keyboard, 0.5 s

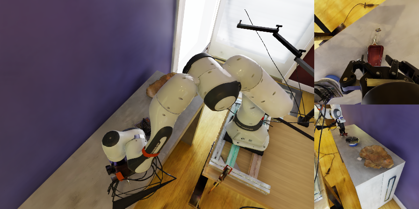R -181 1001 353, -1 100 0, -90 -1 -44, 80. Camera 1032, 0 79 62, 100 0 0

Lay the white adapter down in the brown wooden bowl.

> d1 x1
